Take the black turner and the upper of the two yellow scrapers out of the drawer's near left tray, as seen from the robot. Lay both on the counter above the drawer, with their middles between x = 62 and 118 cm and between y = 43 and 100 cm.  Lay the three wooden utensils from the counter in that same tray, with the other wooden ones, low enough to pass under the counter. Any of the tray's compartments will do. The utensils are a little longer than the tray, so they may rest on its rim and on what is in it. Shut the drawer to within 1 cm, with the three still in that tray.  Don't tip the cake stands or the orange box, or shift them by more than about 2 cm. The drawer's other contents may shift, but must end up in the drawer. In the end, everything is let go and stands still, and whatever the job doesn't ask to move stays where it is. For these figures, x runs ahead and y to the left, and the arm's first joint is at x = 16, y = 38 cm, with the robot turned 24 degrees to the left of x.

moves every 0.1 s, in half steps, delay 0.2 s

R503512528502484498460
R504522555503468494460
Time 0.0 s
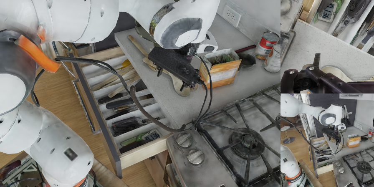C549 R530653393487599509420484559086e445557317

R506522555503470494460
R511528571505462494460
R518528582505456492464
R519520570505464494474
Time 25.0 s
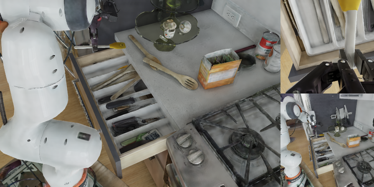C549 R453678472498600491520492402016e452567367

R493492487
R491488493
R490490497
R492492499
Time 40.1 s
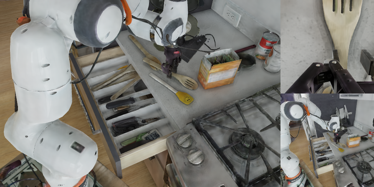C549 R540689443508600499440504420037e470567361

R511528509
R511528509500498500464
R511528509500498500464
R509528507500498500468
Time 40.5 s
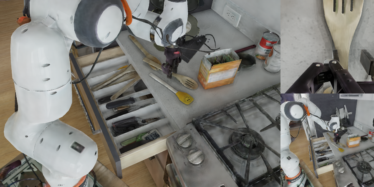C549 R540689443508600500440505420035e470567361

R506530503498498502477
R504534502498498502486
R502532502
R500532500
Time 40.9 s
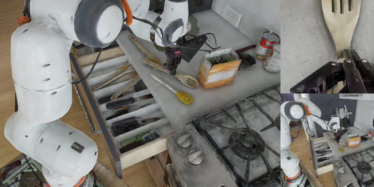C549 R541689444509600501441507419002e470567361

R500532500
R500532500
R500532500
R500532500
R500532500
R502532500
R499508494
R497484490
R494460483
R492436477
R492436479
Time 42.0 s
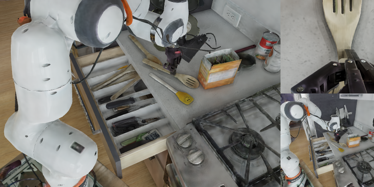C549 R541689444509600502441507419000e470567361

R496444483
R495458487
R497472488
R497480490
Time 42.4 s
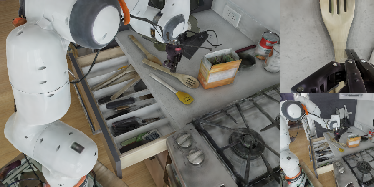C549 R541683442508600501441506419000e469565358

R497482490
R499482490
R501484492
R500488496
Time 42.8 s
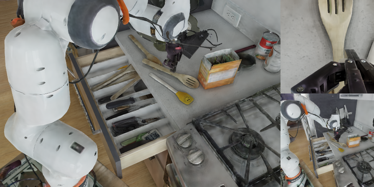C549 R540682442508600501441505419000e468565357

R500496496
hold
R500506498
R500506500
